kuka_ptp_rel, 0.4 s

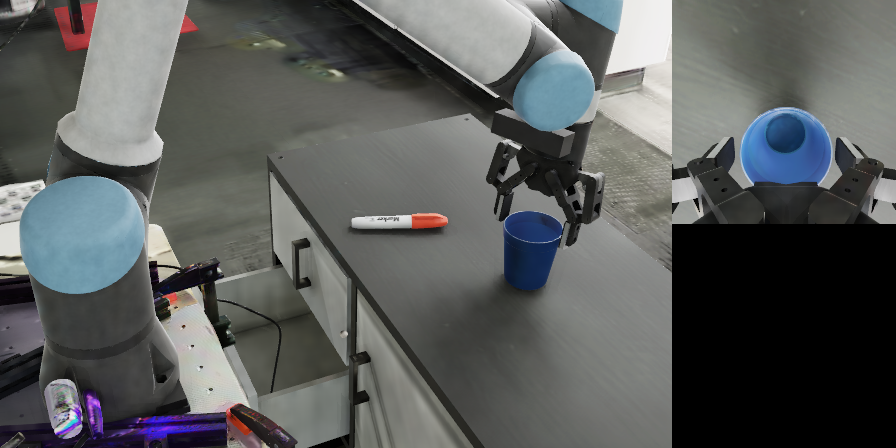R joints -195 -71 107 -119 -96 142, 535 -34 430, -15 -6 -99, -38 92 0, 85. Camera -57 -726 1023, 35 76 -56, 91 -42 0

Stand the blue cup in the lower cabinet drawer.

PTP_REL {A1 0.00, A2 0.24, A3 0.15, A4 -0.39, A5 0.00, A6 0.00}
GRIP(85.0)
